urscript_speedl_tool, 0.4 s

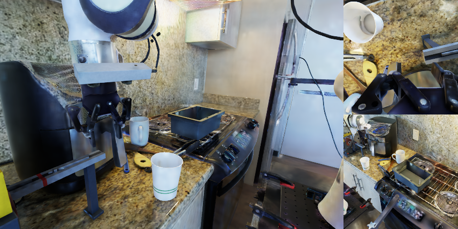R -155 167 382, 4 100 5, -76 6 -64, 56. Camera 319, 1 25 97, 100 -3 0

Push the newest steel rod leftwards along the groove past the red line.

speedl(in_tool([-0.001, 0.007, 0.022, 0.01, 0.00, -0.22]), a=5)
rq_move(91)
